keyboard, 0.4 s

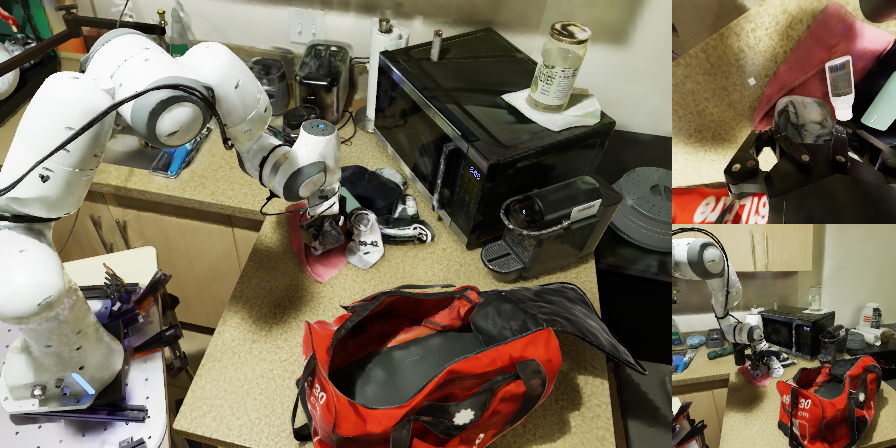R -26 1025 900, 1 100 1, 64 -2 77, 72. Camera 1059, 0 73 68, 100 0 0

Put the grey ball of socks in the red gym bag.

> d20 r59 s29 q9 x40
